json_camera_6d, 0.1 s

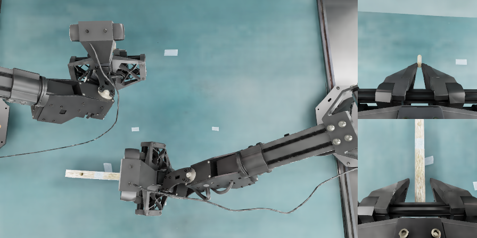R -115 134 716, -73 12 68, 5 -97 22, 37. L -146 -149 701, -6 -60 80, 100 -4 5, 6. Camera 769, 5 -21 -98
{"right": {"position": [-0.115, 0.134, 0.716], "rotation": [-0.684, -0.198, -0.702, 0.052, -0.973, 0.224], "gripper": 0.037}, "left": {"position": [-0.146, -0.149, 0.701], "rotation": [-0.004, -0.799, -0.601, 0.998, -0.039, 0.045], "gripper": 0.006}}

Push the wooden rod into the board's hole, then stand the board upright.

{"right": {"position": [-0.115, 0.133, 0.714], "rotation": [-0.685, -0.197, -0.701, 0.052, -0.974, 0.223], "gripper": 0.026}, "left": {"position": [-0.146, -0.149, 0.701], "rotation": [-0.005, -0.799, -0.601, 0.998, -0.039, 0.045], "gripper": 0.000}}
